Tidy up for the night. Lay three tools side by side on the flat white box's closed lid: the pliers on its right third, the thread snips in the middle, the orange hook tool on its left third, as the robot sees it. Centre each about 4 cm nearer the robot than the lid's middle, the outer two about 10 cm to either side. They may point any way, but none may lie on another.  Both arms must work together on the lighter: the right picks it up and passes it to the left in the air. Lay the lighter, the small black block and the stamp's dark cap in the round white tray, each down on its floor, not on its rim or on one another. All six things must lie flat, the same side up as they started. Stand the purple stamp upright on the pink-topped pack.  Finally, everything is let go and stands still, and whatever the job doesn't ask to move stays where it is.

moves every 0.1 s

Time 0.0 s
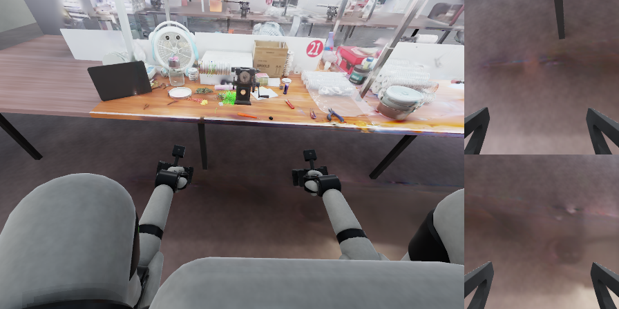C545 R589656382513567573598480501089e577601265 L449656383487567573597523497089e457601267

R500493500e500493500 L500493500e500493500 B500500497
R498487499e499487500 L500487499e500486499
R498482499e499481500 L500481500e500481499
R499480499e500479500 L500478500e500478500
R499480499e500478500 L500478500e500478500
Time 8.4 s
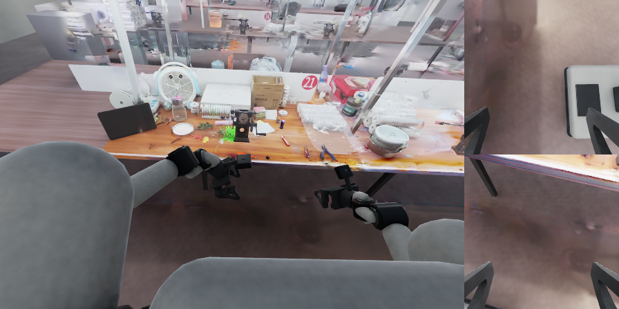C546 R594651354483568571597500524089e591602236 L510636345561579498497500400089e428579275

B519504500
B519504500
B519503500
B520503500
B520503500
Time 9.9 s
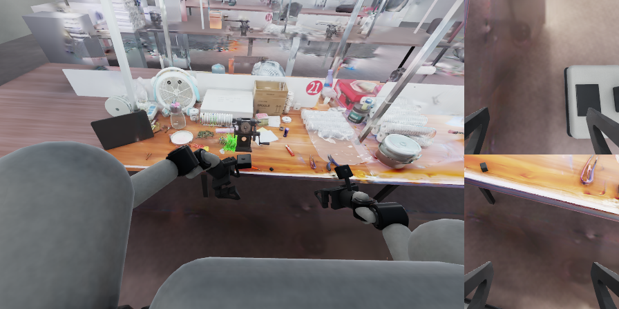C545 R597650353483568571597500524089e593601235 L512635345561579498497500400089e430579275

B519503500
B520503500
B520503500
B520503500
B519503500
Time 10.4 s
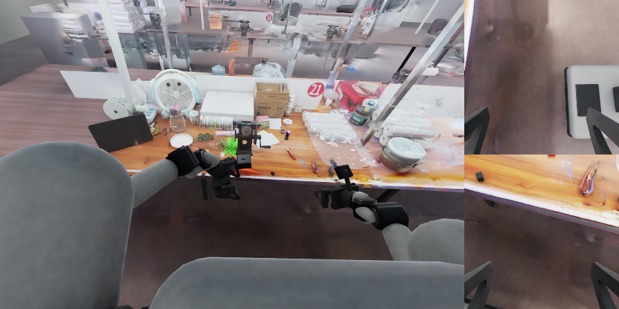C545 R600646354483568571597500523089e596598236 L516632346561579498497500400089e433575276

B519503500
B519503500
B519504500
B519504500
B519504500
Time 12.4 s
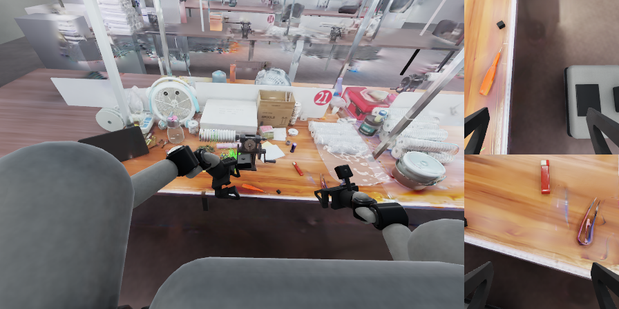C545 R594654353483568571597500523089e590605235 L510639345561579497496500400089e427582276

B520503500
B519503500
B519503500
B519503500
B519504500
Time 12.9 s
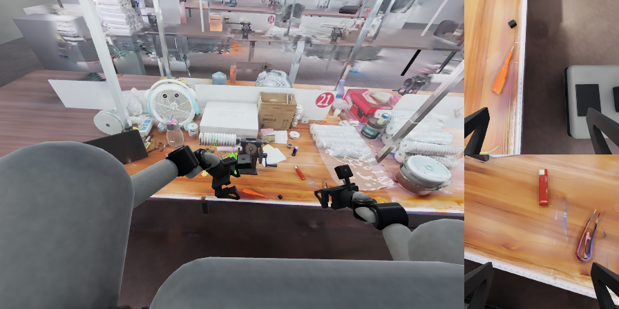C546 R598648353482568571597500524089e595599235 L514634344561579498498500400089e431577274

B519504500
B519503500
B519503500
B519503500
B520503500
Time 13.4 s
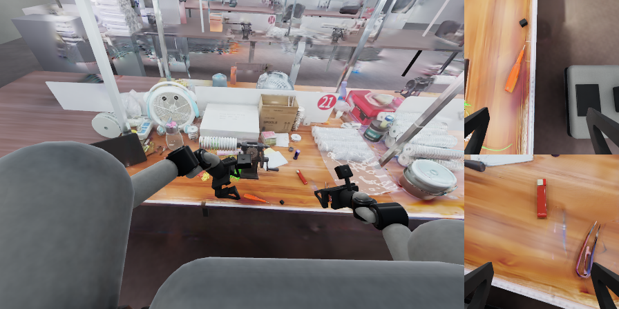C545 R593652354482568571597500525089e591603236 L509637344561579499499500400089e427580273

B520503500
B520503500
B519503500
B519503500
B519503500
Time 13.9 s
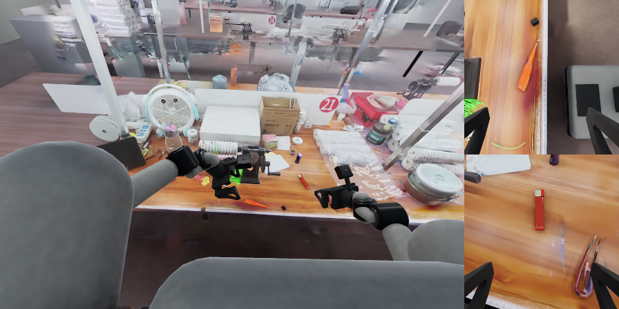C544 R595647355483568571597500524089e592599237 L511633346561579498498500400089e428576276

B519503500
B519503500
B519503500
B519503500
B519503500
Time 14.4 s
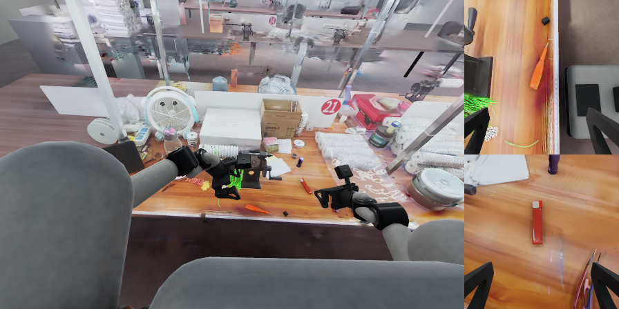C545 R595647351483568571597500523089e591599233 L510633343561579498497500400089e427576274

B519504500
B520504500
B520504500
B515503500
B510502500
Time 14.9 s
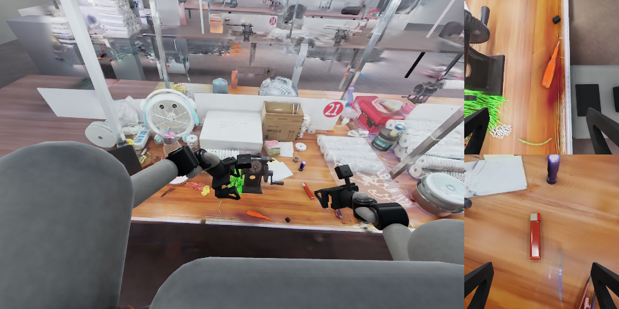C546 R595650351483568571597500523089e591601232 L511636343561579498497500400089e428579273

hold
hold
hold
hold
hold
R498505502500500500460
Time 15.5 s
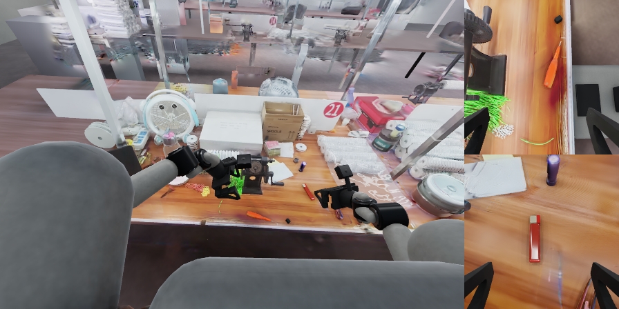C546 R595650351483568571597500523083e591602233 L511636342561579498497500400089e428579273

R496510505500500499460
R492525511500500500470
R491535516500500499490
R491537515
R493531514
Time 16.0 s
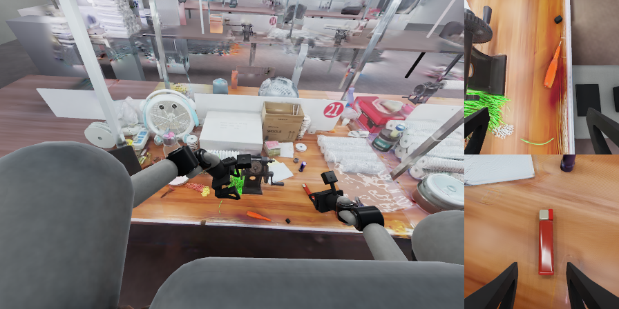C546 R590666355482569570597500525044e589603239 L511636342561579498497500400089e428579273

R498519510
R499511506
R500506503
R500504503
R500504501
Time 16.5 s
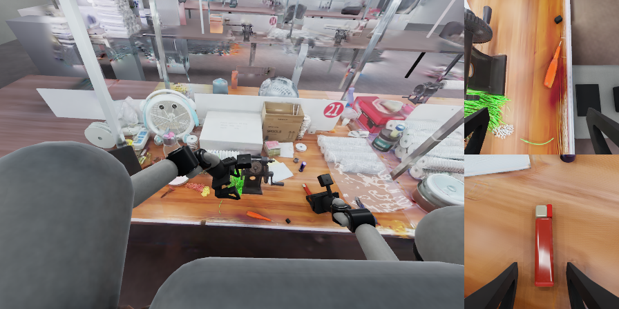C546 R592675354482569571597500525044e588608240 L512640339561579498497500400089e430583270

R499503501
R499500501501499500464
R499500501500500500464
R500500500500500500477
R500500500500500500493
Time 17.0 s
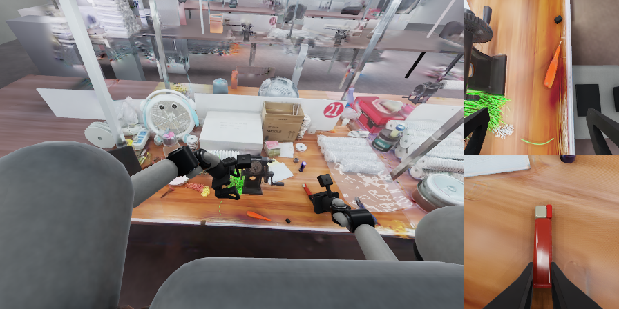C546 R592676355482568571597499525016e588608240 L512640339561579498497500400089e430583270

R500501500500500500493
R500500500500500500493
hold
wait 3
R499493499
R499486500
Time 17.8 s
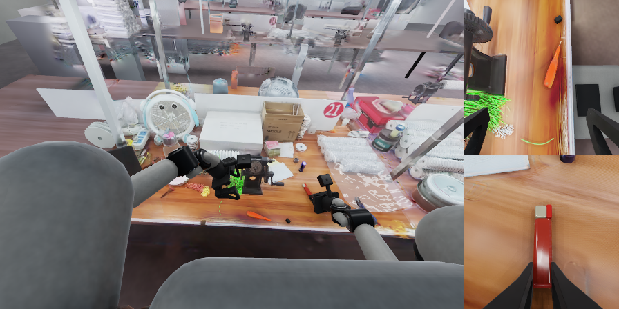C546 R591675355482568571597499525016e589608240 L512640339561579498497500400089e430583270

R494469498500496500490
R492454498500493500490
R477450493501483499490
R463455487500475499490
R457459482499472500490
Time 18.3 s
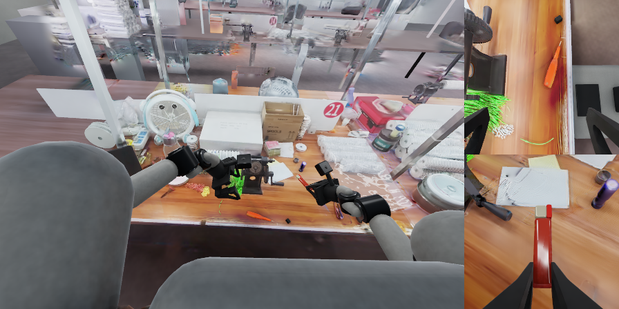C546 R580655352464568564587499549016e598602236 L512640339561579498497500400089e430583270

R458461482499472500490
R458460484500472500490
R458459484500472499490
R456472486501471500490
R455486486501471500490
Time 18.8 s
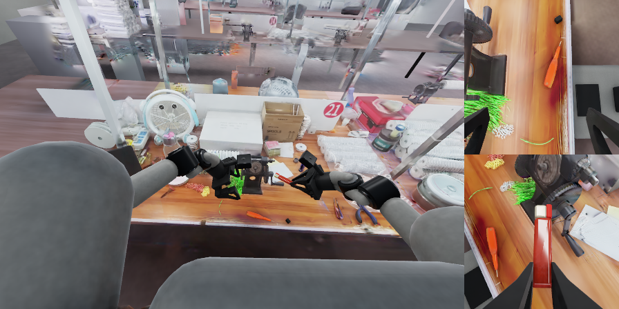C546 R556639344438568539552500585016e609592240 L512640339561579498497500400089e430583270

R459506486500472499490
R461514487501472499490
R464513490502474500490
R464509493502476501490
R474504496502483500490
